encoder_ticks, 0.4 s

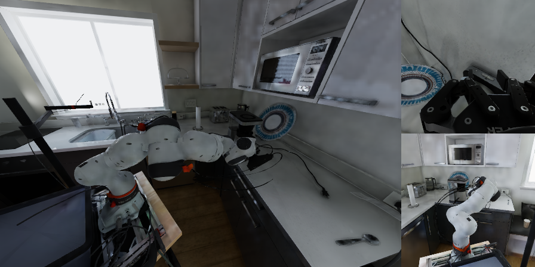R joints -72 56 52 -94 -21 169 -93, 743 -359 90, 72 7 -69, -63 49 -60, 49. Camera 14 -583 619, 61 65 -45, 73 -69 0
1227,2687,2638,973,1813,3976,993,49

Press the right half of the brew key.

1197,2671,2654,931,1812,3969,977,87
